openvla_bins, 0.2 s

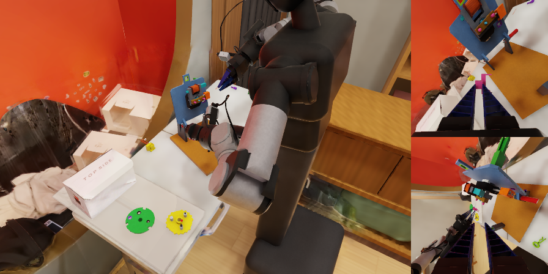R 61 -208 1206, -71 70 -3, 28 32 90, 25. L -56 -19 1131, -44 -17 88, 82 32 47, 17. Camera 942, 0 -73 -68

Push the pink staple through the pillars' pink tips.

128 128 128 128 128 128 64 139 89 132 128 116 176 0
